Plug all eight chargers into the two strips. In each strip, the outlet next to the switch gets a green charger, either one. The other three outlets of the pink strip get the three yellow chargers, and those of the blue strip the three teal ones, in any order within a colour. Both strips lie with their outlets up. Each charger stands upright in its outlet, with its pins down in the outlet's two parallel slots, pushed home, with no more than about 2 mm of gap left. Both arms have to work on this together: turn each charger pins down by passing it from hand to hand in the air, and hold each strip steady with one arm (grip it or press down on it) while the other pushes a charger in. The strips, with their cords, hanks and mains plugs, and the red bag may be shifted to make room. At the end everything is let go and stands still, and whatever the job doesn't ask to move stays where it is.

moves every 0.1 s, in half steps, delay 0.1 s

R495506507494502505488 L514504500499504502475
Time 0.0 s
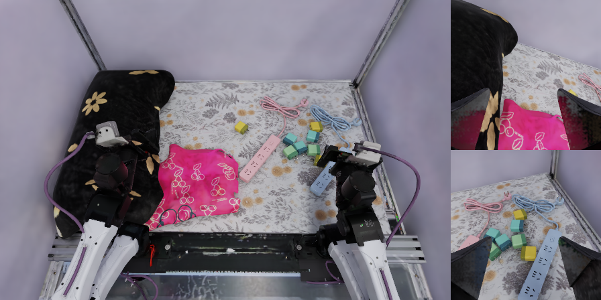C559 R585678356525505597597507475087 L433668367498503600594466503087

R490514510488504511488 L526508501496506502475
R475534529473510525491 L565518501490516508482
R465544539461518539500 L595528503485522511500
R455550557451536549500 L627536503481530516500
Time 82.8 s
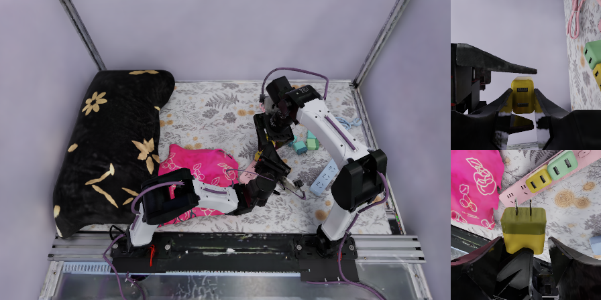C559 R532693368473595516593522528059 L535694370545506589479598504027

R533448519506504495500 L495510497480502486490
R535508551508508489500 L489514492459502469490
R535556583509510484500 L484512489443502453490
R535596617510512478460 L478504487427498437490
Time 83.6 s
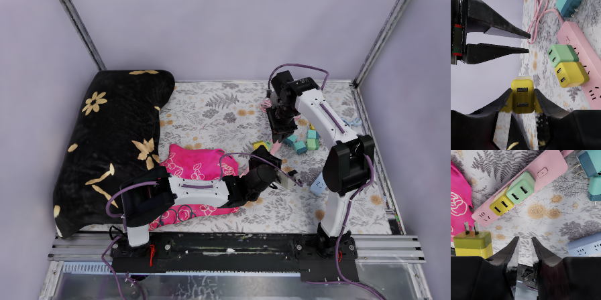C559 R542709384487598516597509521003 L529700369547533582516588455027

R525608615521510483500 L486516475401468433490
R517582587522506489500 L485512472401460436490
R511562564519506494500 L485508470402454438490
R507538549518504495500 L483506469404448442490
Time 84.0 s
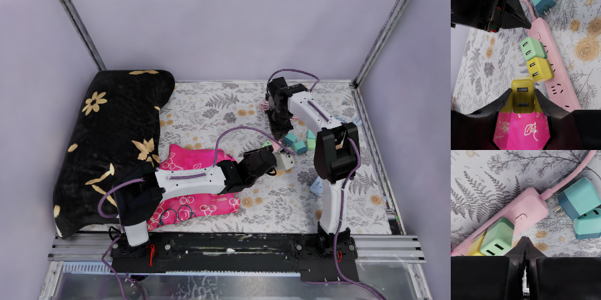C559 R544723394494598519598503519000 L526705368545554571547553429027

R506522543515504496500 L483506469407446447490
R505514538514504498500 L487512474421452457490
R506514533510504497500 L492520477432458465490
R507514529510504497500 L498532486452472478490
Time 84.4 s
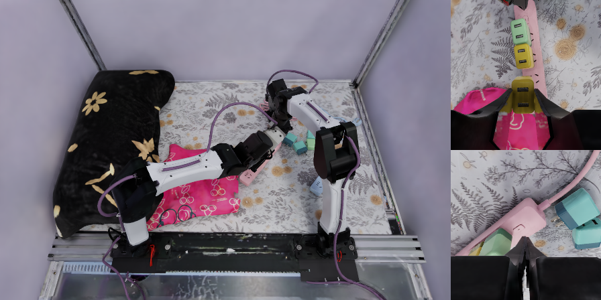C559 R544724395494597522598502519000 L522707367542569559572514432027

R508512527508504496500 L505540496466482486490
R506510526507504497500 L509538504480492491490
R505506518 L511530508489496492490
R504500512 L511516508493498493490
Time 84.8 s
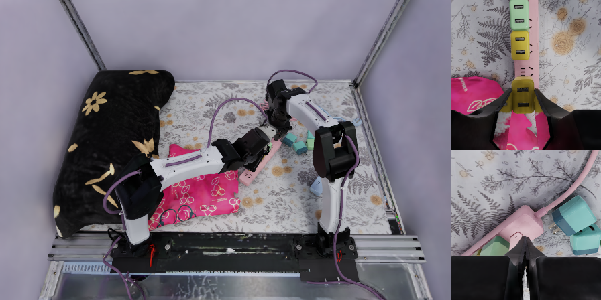C559 R545726398495597524598500517000 L521713367540575553577504436027

R499494509 L513510506496498492490
R497492505 L512508504497498493490
R496492502 L510506502496498495490
R496492502 L509506501496498495490
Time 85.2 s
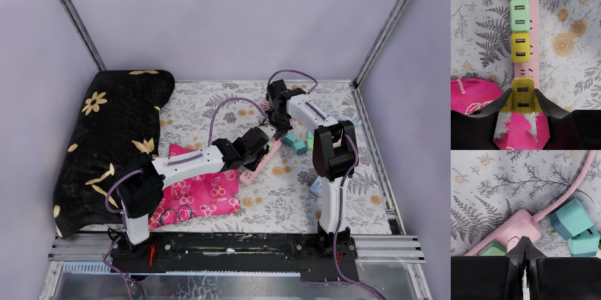C559 R545727399496597525599500517000 L522713367541574553577502436027

R496492502 L509506501496498495490
R496492502 L509506501
R496492502 L508504503
R497494500 L506502502
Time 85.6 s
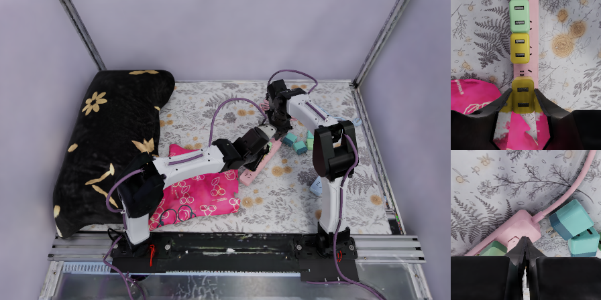C559 R545726399496597525599500517000 L522714368541575552578501437027

R498496499
L502496501
L502496501
hold
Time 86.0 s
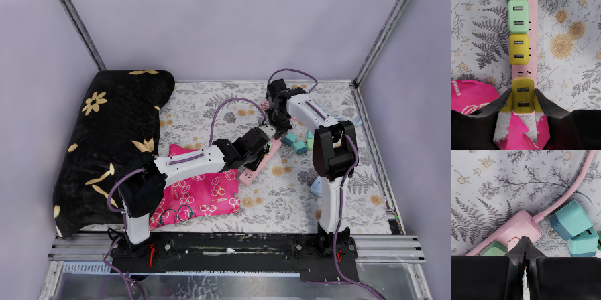C559 R545726399496597525599500517000 L523714368542574552578500437027

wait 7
R498502499 L499498502
R498506499 L500500503
R498516499 L500504507
R500528500 L501508513
R501540496 L501512516
R501552491497498500500 L501516516
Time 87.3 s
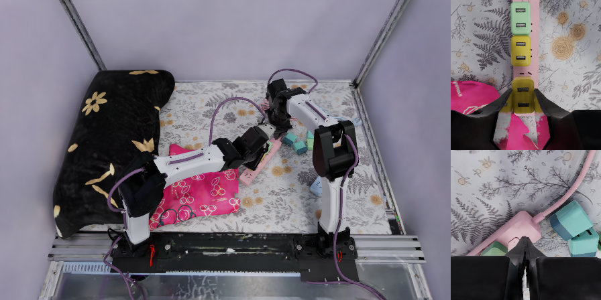C559 R545727400495596526599500517000 L522715369542574552579499438027

R502552487494498498500 L503514510
R502544490494498498500 L504508505
R501538491494498498500 L503506502
R504540488492498497500 L503504502
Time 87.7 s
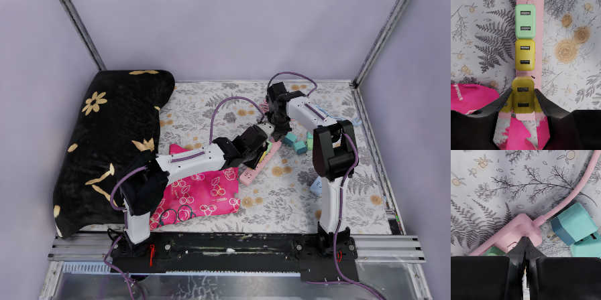C559 R545729399496597526599500517000 L522716370542574552579499439027

R505540486492498497500 L502506501
R505540486492498497500 L502506501
R505540486492500497500 L502504501
R504538488492498497500
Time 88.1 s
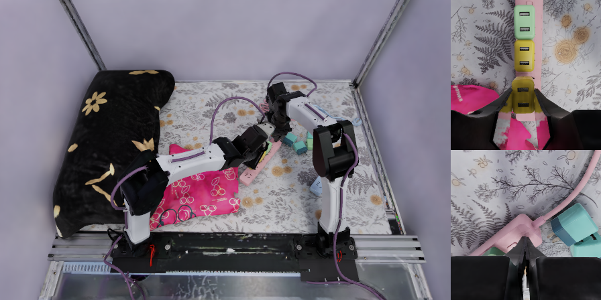C559 R545730399496597525599500517000 L522716370542574552578500438027

R504538488494500498500
R505534489494500498500
R504530491494500498500
R504530491494498498500
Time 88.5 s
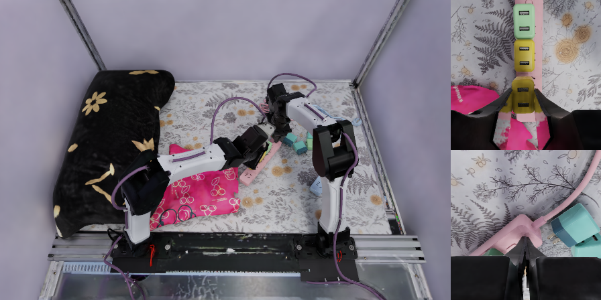C559 R545731398496597525599500517000 L522717371542575552578500437027

R502530490494498498500 L502498501
R502530490494498498500 L502500501
R502530490494498498500 L505502503
R502530490494500498500 L508504506
R502530490494500498500 L510506507
R502530490494500498500 L511504508
R504530491494498498500 L508504506
R504530491494498498500 L507508505
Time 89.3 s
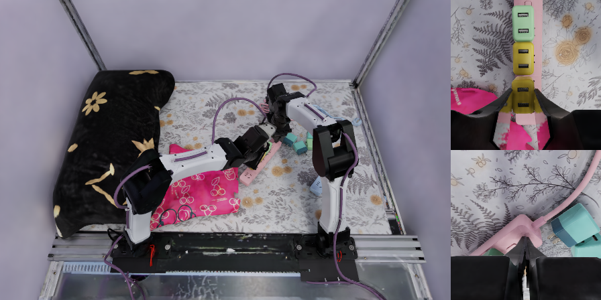C559 R545731398496597525599500517000 L523718371542574552578500437027

R502530490494498498500 L505514503
R501530491494498498500 L503520502499500502490
R502530490494500498500 L498532496497500505490
R502530490494500498500 L491546491494500508490
R502530490494500498500 L480564483490502515490
R502530490494498498500 L468584475485502521490
R504530491494500498500 L453606462478502528490
R504530491494500498500 L437626451472502537490
R504530491494498498500 L417648437465502546490
R502530490494498498500 L399668422458502556490
